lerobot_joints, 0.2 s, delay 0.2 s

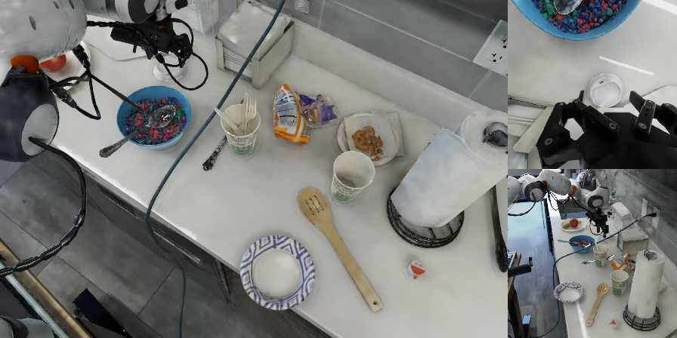R joints 15 46 9 -75 -8 121 3, 690 262 47, -2 -2 -100, -36 93 -1, 88. Camera 269 -390 862, 35 30 -89, 64 -77 0
{"j1.pos": 14.7, "j2.pos": 46.0, "j3.pos": 8.6, "j4.pos": -75.3, "j5.pos": -7.6, "j6.pos": 120.5, "j7.pos": 2.9, "grip.pos": 100}

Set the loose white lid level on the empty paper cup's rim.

{"j1.pos": 14.5, "j2.pos": 47.4, "j3.pos": 9.0, "j4.pos": -74.1, "j5.pos": -7.3, "j6.pos": 121.9, "j7.pos": 2.1, "grip.pos": 100}
